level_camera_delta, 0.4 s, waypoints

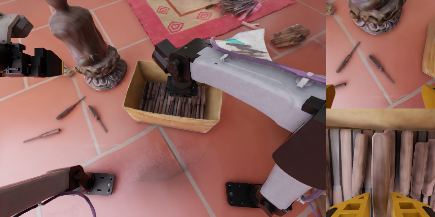R 56 450 281, 9 95 28, 99 -5 -14, 17. L -330 258 242, 4 89 45, 100 -2 -4, 93. Camera 559, -4 90 43, 100 4 0

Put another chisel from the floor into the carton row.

R492497505506501503483 L500500500
